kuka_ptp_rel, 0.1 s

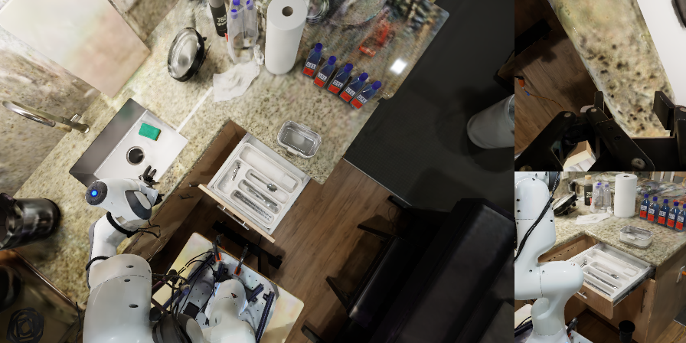R joints 45 18 19 -118 -10 137 105, 277 530 199, 2 3 -100, 56 83 3, 51. Camera 503 132 1082, 8 6 -99, 51 -86 -1

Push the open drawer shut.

PTP_REL {A1 -0.14, A2 -0.78, A3 -1.20, A4 -3.88, A5 -0.34, A6 2.90, A7 3.19}
GRIP(50.4)
